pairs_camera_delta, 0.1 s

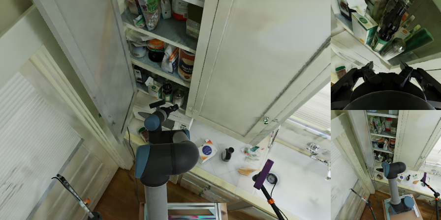R 28 -15 1411, 35 -29 89, 87 -26 -42, 85. Camera 1729, 0 -45 -89

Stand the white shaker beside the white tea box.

position x=+29 y=-39 z=+18 rotation rx=-2.7 ry=-0.7 rz=+3.7 grip=+1
